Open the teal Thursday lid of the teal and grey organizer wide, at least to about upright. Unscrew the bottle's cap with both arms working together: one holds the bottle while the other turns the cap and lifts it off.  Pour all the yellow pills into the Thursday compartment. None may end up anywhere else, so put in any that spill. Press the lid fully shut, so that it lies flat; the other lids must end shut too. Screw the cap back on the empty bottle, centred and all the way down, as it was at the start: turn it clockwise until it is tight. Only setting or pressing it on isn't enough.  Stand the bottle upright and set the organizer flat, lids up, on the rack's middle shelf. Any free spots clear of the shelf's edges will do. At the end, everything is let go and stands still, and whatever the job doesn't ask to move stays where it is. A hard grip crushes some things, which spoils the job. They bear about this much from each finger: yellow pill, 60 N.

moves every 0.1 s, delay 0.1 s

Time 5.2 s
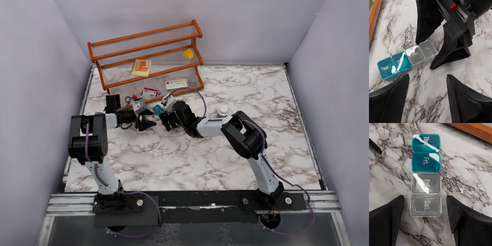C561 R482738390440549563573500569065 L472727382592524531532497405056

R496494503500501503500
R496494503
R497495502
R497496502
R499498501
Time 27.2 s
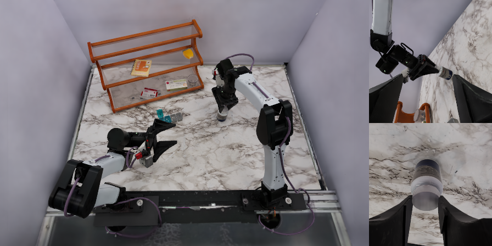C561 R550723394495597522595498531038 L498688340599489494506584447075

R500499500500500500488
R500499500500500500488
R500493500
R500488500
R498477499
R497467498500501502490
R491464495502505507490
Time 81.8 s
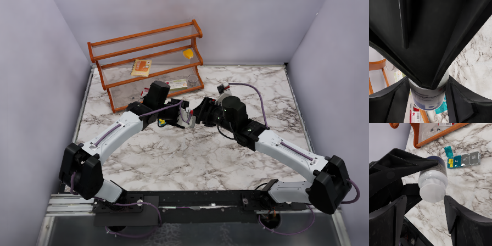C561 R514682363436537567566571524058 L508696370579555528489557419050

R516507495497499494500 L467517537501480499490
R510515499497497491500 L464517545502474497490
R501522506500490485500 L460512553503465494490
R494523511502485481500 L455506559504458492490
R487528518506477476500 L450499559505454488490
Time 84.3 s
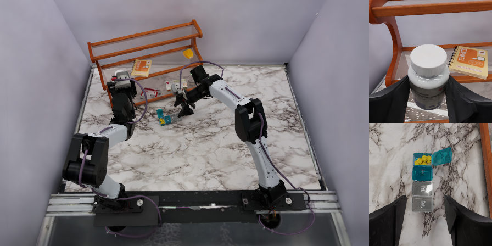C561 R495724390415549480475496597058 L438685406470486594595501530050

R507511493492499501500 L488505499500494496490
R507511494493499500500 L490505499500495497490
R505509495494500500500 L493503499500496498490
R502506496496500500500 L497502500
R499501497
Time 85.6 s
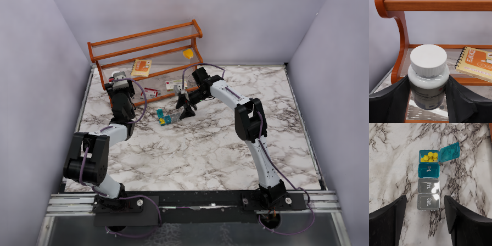C561 R497726388415547476473502596058 L435686406464486592593498536050

L493497522
R500498502 L491492533
R500498502 L491488539503502500490
R500498501 L491489541502503500490
L492492539501503500490
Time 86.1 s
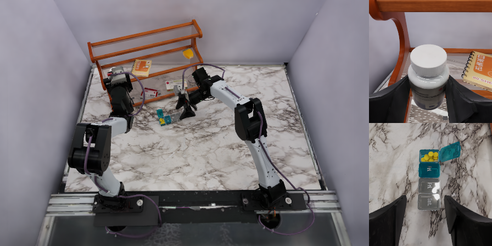C561 R497727388415547476474502596058 L430688415461487591592498539050

L496495529500503500490
L498498526500503500490
L499499523499503500490
L498498521
L498499519
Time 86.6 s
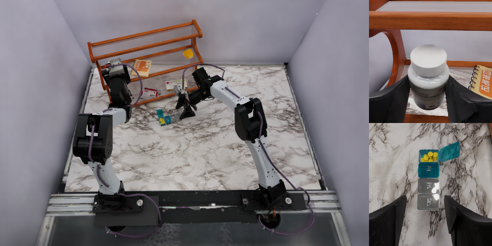C561 R497727388415547476474502596058 L427688425462486591592498538050

L499500516
L501500513
L501502511
L502501509
L502500508
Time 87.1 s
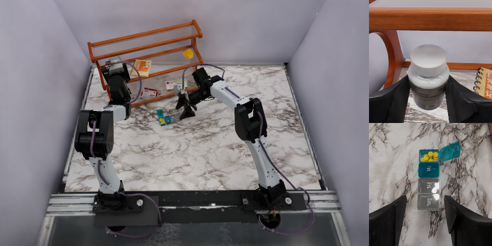C561 R497727388415547476474502596058 L426690429462487591592498538050

L502500507
L502498506
L502499506
L502500505
L502500505
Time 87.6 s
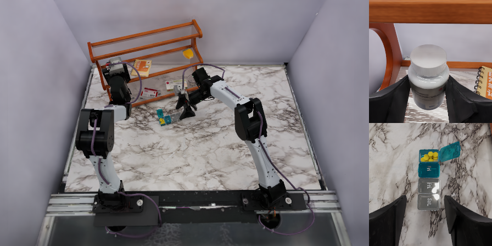C561 R497727388415547476474502596058 L426692429462487591592498538050

L502501505
L502501505
L502500504
L502500504
L502500504
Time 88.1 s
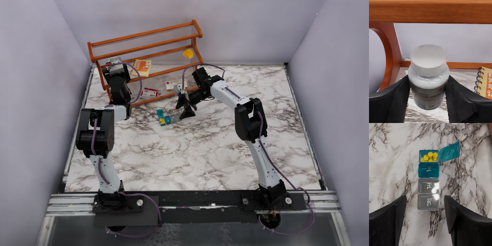C561 R497726388415547476474502596058 L426692430462486591592497538050

L502500504
L501500504
L501501502
hold
hold
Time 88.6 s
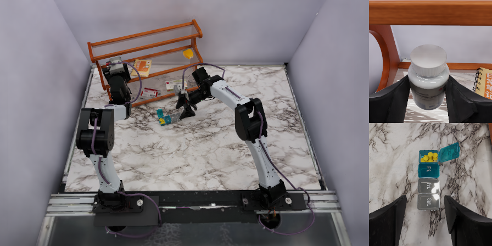C561 R497726388415547476474502596058 L426692431464486592593497536050

hold
R500501500500499499460 L500500500500500500518
R500501500500500500460 L500500500500500500518
R500501500500500500468 L501500499500500500517
R500500501500500500494 L502499498
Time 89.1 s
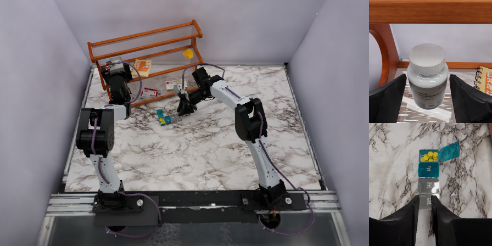C561 R497726388415547476474502597019 L426692431464487592593498536066

L504498493
L506497488
L510496478
L513493467
R498501500 L516483458503500500500
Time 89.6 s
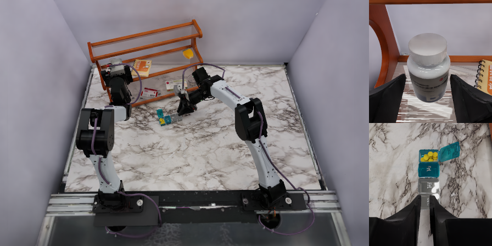C561 R497726388415547476474502597015 L427696428464490593593499536067

R497502498 L518474454505500501500
R496505498 L520475458502504504500
R495509499 L521482462498508507500
R494513498 L524494472491516512500
R494517497 L528508479484522516500
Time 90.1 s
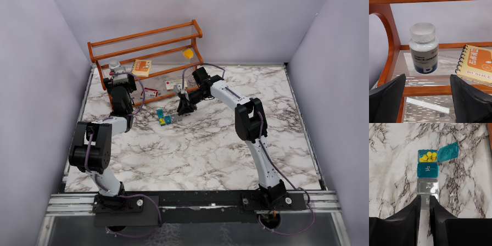C561 R497726389415547477474501597015 L434691415470490595595501530067

R495520495 L536521484479530519500
R495520495 L542533485476536520500
R495520495 L544542482475540519500
R496520495 L545544480477543517500
R496520495 L548541478480546513500
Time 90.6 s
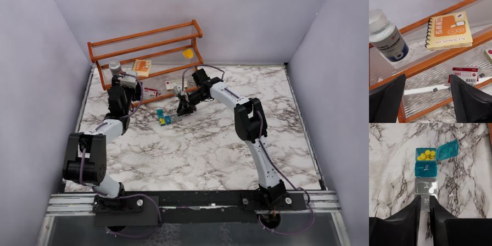C561 R497729389414547478474499597015 L446699410505512599598521492067

R496521495497500498500 L550535477483548509500
R497520495497500498500 L550533477486549504500
R497520494497500498500 L550538475486550501500
R497520494496500498500 L547541473487551495500
R497520493496500498500 L545537472489551491500
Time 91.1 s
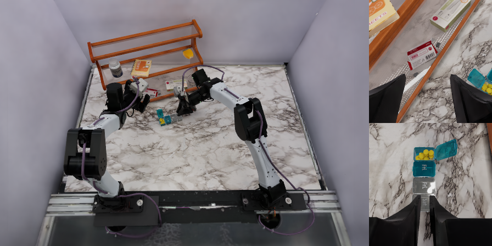C561 R496729390414547478475498597015 L461713403553534578577518439067

R497519493496500498500 L538526474492546486500
R497519493496500498500 L533518475495541483500
R498517494496500498500 L525508478498532484500
R499514496497500499500 L519503482499525486500
R500510498 L513498485501516490500
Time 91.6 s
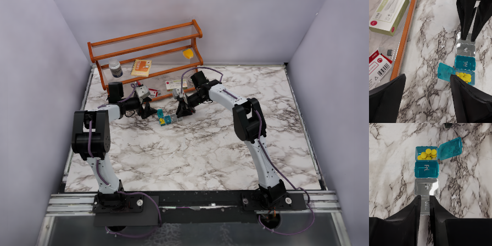C561 R495732388415547477474501597015 L471724398585531542544500410067

R501506499 L509495489502511493500
R501506499 L506496490502507496500
R502506499 L504497492501505497500
R502506499 L503499494501504498500
R502506499 L503499494500503498500
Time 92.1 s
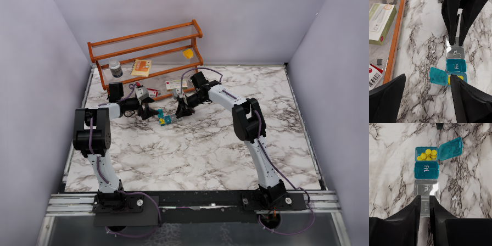C561 R495733388414546477475501597015 L473723396590525534536498407067

R502506499 L502500495
R502505499 L502500496
R502505499 L501501497
R502505499 L500502498
R502505499 L500502498
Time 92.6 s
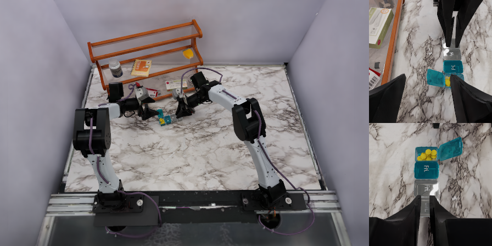C561 R495733388414546477475501597015 L474723395592523532534498406067

R502505499 L500502499
R502505499 L500502499
R502505499 L500502499
R502505499 L500502499
R502505499 L500502499
R502505499 L500502499
R502505499
R502505499
R502505499
R502505499
R502505499 L502504500500500501488
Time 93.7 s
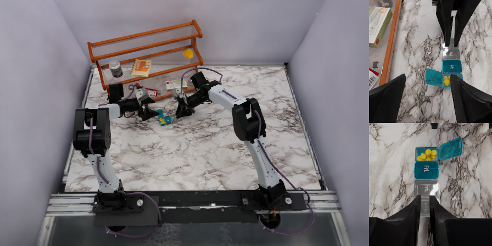C561 R495733388414546477475501597015 L474723395592523532534498406067

R502505499 L505508500500500501488
R502505499 L508517499500500501491
R502505499 L511524500
R502505499 L511525500
R502505499 L512520500
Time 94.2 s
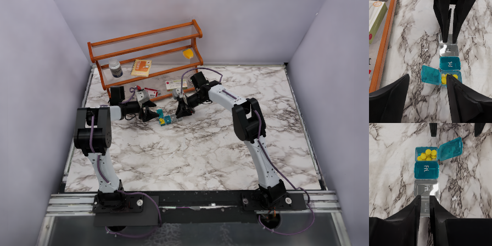C561 R495733388414546477475501597015 L475728393592524531533495406056

R502505499 L509510499504499501500
R502505499 L507503498504498501500
R502505499 L507497494504498501500
R502505499 L507493491504498501500
R502505499 L510486486503499501500
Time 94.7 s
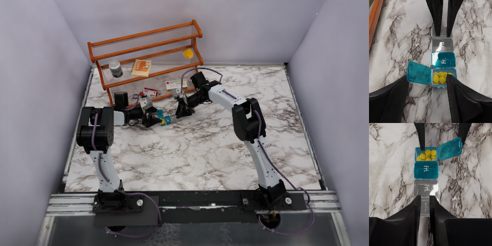C561 R495733388414546477474501597015 L477734390592524532534495406056

R502505499 L512480482
R502505499 L512479482504500501500
R502505499 L510480483505499501500
R502504499 L509489485505498501500
R502504499 L510496484504499500500
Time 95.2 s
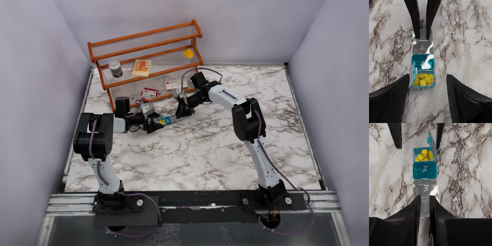C561 R495732388414545476474501597015 L481731380592525531533495406056

R502504500 L510502488504499500500
R502504500 L508504493504499500500
R502504500 L505502501506498501500
R502504500 L503504503504498501500
R502504501 L503504504503498501500
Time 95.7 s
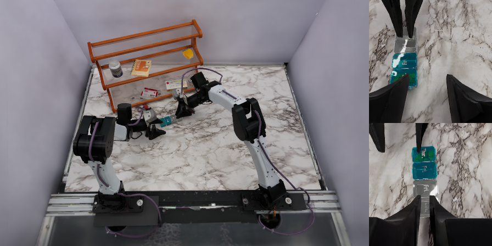C561 R495733388414545476474501597015 L483734374592524530532496405056

R502504500 L502504505
R502503500 L501498507
R502504500 L499493510
R502500500 L498491518
R502496500 L498489527
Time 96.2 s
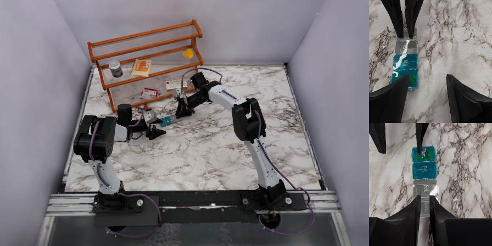C561 R495733388414545476474501597015 L483734375592523531532497405056

R505490503 L499489532
R509483506500502498500 L498493533
R518480515500505498500 L497502523
R525478521500507498500 L497506516
R524478522501507499500 L498504510
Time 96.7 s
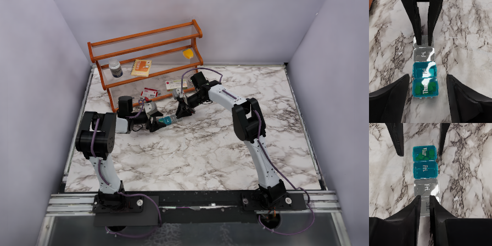C561 R496732388414546476474503597015 L483732383592524531533496406056

R526477526502508500500 L499504509
R524476526503507501500 L499502510504499501500
R522476525504507501500 L500503510504499501500
R516472523505505503500 L500503510505499501500
R508464520506503506500 L500501511505499501500
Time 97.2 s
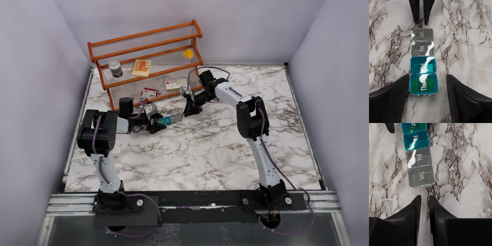C561 R506736393416551482484508598015 L483736382592525530533493406056

R502461516507501507500 L500500510505499501500
R500460516507501508500 L500500510505499501500
R501459518508501508500 L500500510505499501500
R502458520508502508500 L500501509505499501500
R503458521508502508500 L500501509505499501500
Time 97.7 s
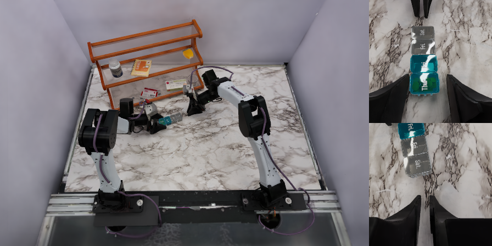C561 R509736395417553483487510599015 L483737383592525530533493406056

R501457519508501509500 L500500509505499501500
R498457517508501509500 L500499508505499501500
R495457516509500509500 L500498508505499501500
R494457515509499509500 L500498508504499501500
R493457515509499509500 L500498507504499501500
